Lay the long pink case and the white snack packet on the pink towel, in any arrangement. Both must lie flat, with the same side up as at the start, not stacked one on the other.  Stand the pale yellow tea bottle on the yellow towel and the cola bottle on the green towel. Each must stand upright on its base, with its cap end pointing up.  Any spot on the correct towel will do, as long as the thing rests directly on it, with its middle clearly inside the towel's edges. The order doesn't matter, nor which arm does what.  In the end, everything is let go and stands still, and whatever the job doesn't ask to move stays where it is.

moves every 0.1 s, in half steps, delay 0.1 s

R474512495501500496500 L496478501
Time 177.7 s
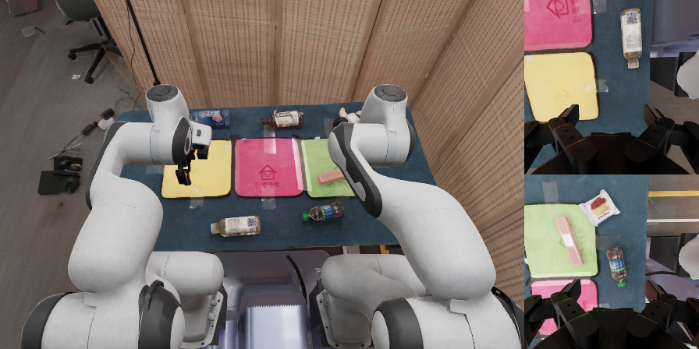C560 R570714375501600499500499400085e568630257 L443716375499600499499499400085e444630258

R449524490500498494500 L494456500
R425536486501498490500 L484440500
R412546482501498490500 L473430499
R408552479501500490500 L457434497
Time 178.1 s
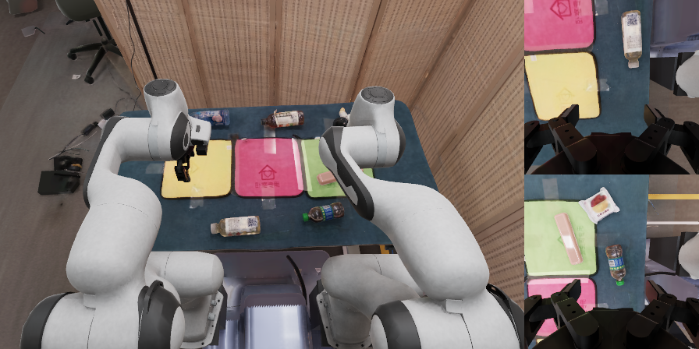C560 R564716375505600498502498400085e567630257 L443711376499600499499499400085e444630258

R410554479501500490500 L445440495
R414554480503502490500 L433452494
R414552480503502490500 L427460494
R414552480503502490500 L421472495
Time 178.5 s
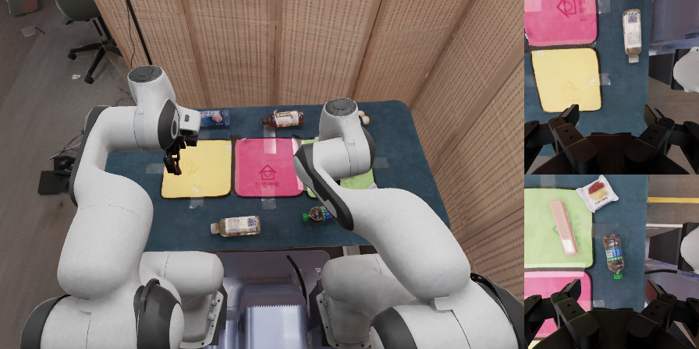C560 R550723372513599499503498400085e567629259 L436702377500600500500500400085e443630258

R414552480501500490500 L419480494
R414554480500500492500 L418490496
R414554480500500492500 L418496498
R414554482500502492500 L417502500
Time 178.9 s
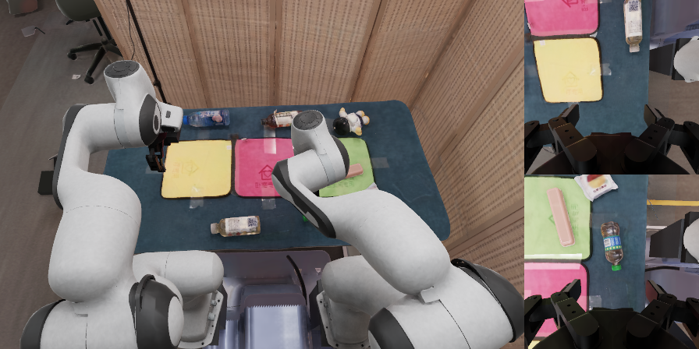C560 R537729369519598500505499400085e565628262 L425699377500600501500501400085e443630258

R414552482500502492500 L417506500
R411550484500502492500 L416510502
R409550485500502492500 L418512504
R408550487500500492500 L417516506
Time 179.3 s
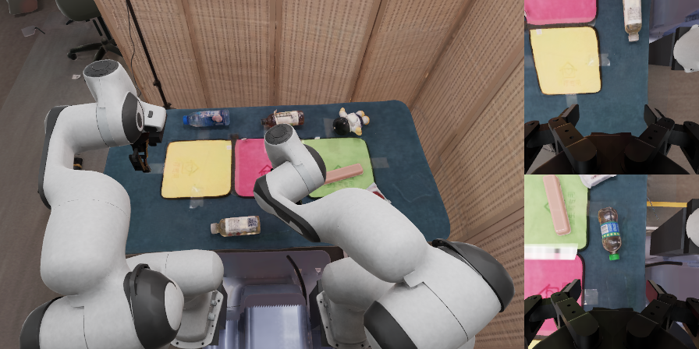C560 R526736366524597501505500400085e562626269 L415700377500600499500499400085e443629261

R410550488499500489500 L416518510
R413552491499500487500 L416520510
R415552493499500487500 L416520510
R414554495499500487500 L417522508
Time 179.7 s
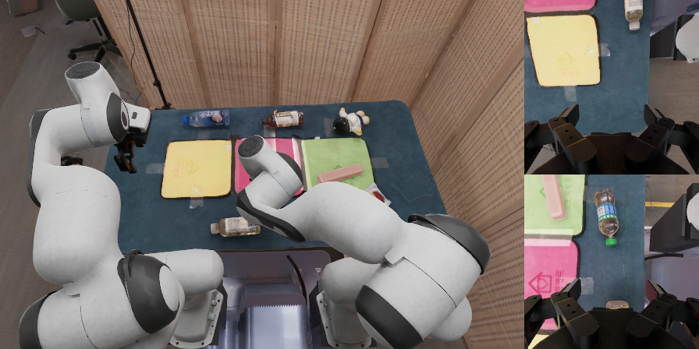C560 R513743363530595502507500400085e558624279 L404702378500600499500499400085e442627265

R416556497499500489500 L417524508
R416558497499500489500 L417526508
R416558497499500489500 L417526508
R414560497499502489500 L417528508
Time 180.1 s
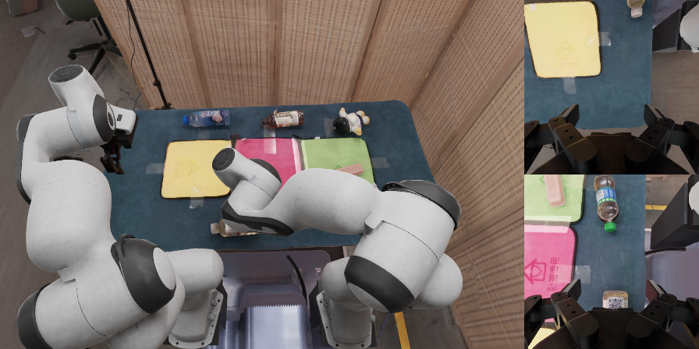C560 R503749361535594503508500400085e554623292 L395705378500600499500499400085e440626269

R414562495497502489500 L417528508
R417564492497502489500 L417530508
R418564490495502488500 L417530506
R440550492496504491500 L438522506
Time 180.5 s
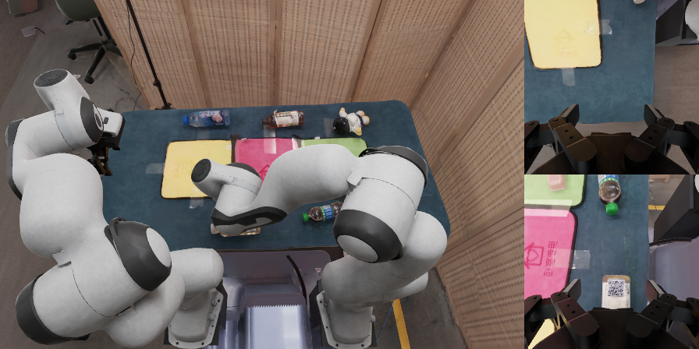C560 R491757360539592505510501400085e550625311 L385709379501600500500500400085e439624274

R446548491497504489500 L443520505
R455544496499502489500 L447518504
R459540499501502488500 L447518504
R469532500501502490500 L456516502
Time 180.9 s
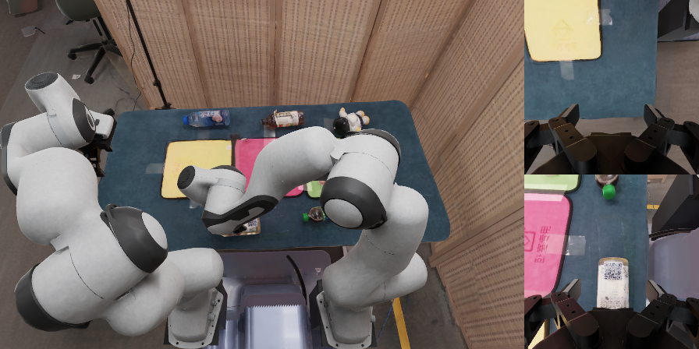C560 R482764358543590504509499400085e545632326 L377712380500600499500499400085e437623279

R477530502500502492500 L460514501
R482528503502500492500 L464512503
R488528507502500492500 L468512502
R490526506502500492500 L468512502
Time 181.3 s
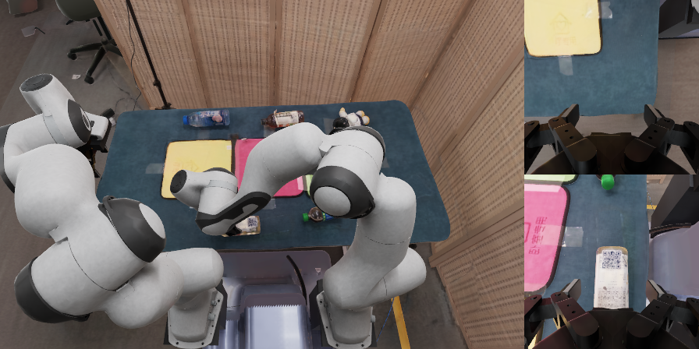C560 R479768357544590503510498400085e542636332 L373714380500600499500499400085e436623282

R491524504502502494500 L471512500
R491522504504502495500 L473510501
R493520504504500495500 L473510501
R495518505504500493500 L475508501
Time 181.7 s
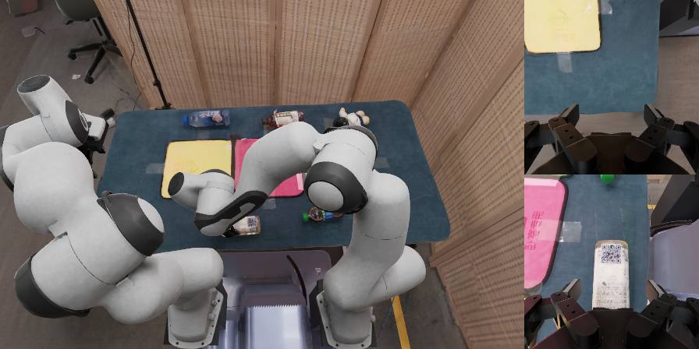C560 R477771357545589502509498400085e540638335 L371715380500600499500499400085e435622284

R496514505504500495500 L479508502
R498510506504500495500 L483506502
R500506506504500495500 L487504501
R502502507505500495500 L489504501
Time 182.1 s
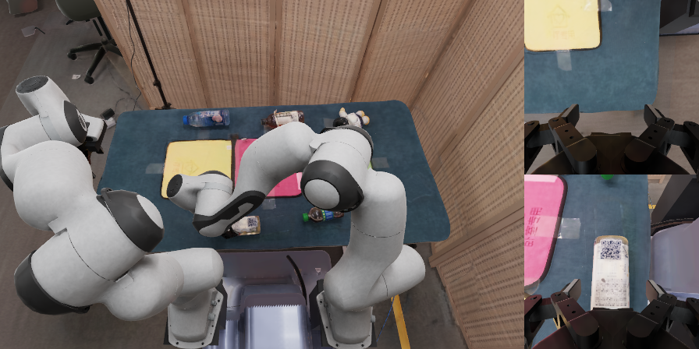C560 R476773356545589502509498400085e538640336 L370715380499600498500498400085e435622285

R504502507505500495500 L489504501
R504502507505500495500 L489504501
R503502505 L492504500
R501502502 L494502500
